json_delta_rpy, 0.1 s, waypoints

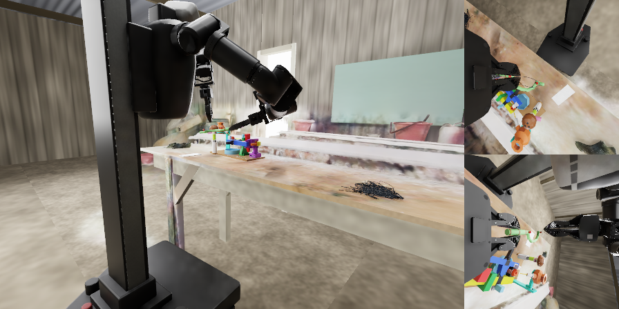R 373 -60 169, -31 87 -38, 94 34 3, 16. L 321 42 213, 7 -11 -99, 83 56 0, 1. Camera -577 -840 258, 76 62 -18, 63 -77 0

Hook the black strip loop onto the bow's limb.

{"right": {"position": {"x": 0.7, "y": -0.6, "z": 0.1}, "rotation": {"roll": 0.2, "pitch": -0.3, "yaw": 0.1}, "grip": 0.00}, "left": {"position": {"x": 0.8, "y": 0.6, "z": -5.1}, "rotation": {"roll": 0.0, "pitch": 0.1, "yaw": -0.4}, "grip": 0.00}}
